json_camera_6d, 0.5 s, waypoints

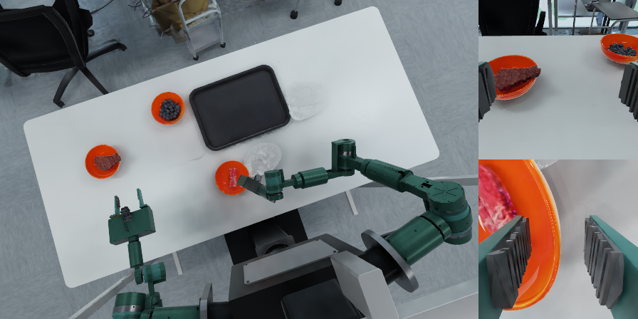R 38 110 1235, -29 -5 96, 85 46 28, 34. L -423 139 1070, -29 -84 45, 95 -31 4, 80. Camera 1296, 0 -11 -99
{"right": {"position": [0.038, 0.110, 1.235], "rotation": [0.450, -0.888, 0.091, 0.845, 0.457, 0.278], "gripper": 0.034}, "left": {"position": [-0.423, 0.139, 1.070], "rotation": [-0.110, -0.440, -0.891, 0.950, -0.310, 0.036], "gripper": 0.080}}

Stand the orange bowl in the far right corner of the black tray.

{"right": {"position": [0.032, 0.108, 1.244], "rotation": [0.454, -0.886, 0.095, 0.842, 0.461, 0.279], "gripper": 0.000}, "left": {"position": [-0.423, 0.139, 1.070], "rotation": [-0.110, -0.439, -0.892, 0.950, -0.311, 0.035], "gripper": 0.080}}
